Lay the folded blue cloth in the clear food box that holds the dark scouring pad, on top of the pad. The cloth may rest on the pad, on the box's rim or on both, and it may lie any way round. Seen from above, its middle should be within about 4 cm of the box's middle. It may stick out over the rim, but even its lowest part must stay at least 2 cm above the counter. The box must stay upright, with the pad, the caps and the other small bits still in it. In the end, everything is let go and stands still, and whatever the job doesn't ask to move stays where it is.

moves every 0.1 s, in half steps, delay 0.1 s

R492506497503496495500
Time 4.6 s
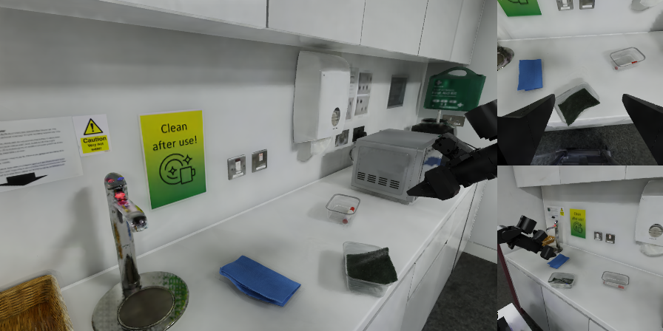C518 R598560395452564560578500562086

R483512496507490493500
R460524492514478486493
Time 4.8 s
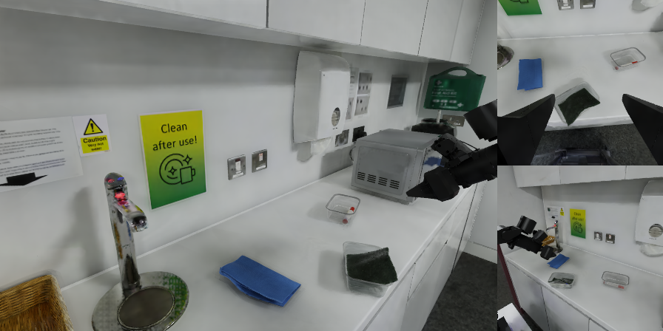C518 R597561394452564560577498563086

R444536488521468477493
R423550483528458470490
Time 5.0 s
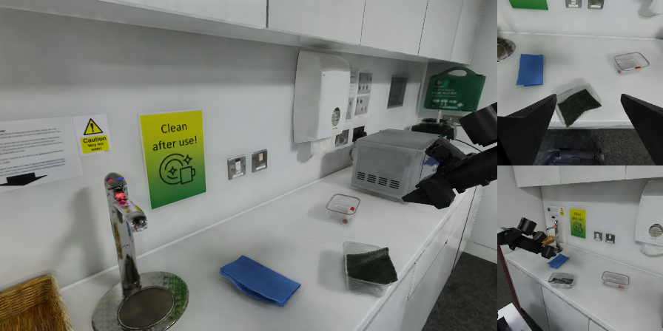C518 R592564393450563559571491570078

R415558482531452465500
R408562481533450463488
